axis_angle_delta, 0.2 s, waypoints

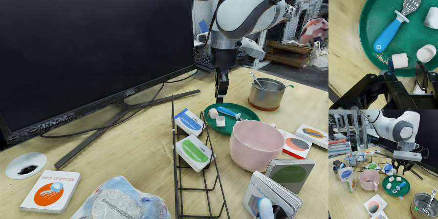R 651 -85 84, -7 -2 -100, -61 79 2, 37. Camera 351 502 432, 57 -62 -54, -72 -69 3

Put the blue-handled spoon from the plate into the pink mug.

position: 0.0 -1.2 0.2; rotation: -0.17 0.40 -0.90 13.2; gripper: 3.7
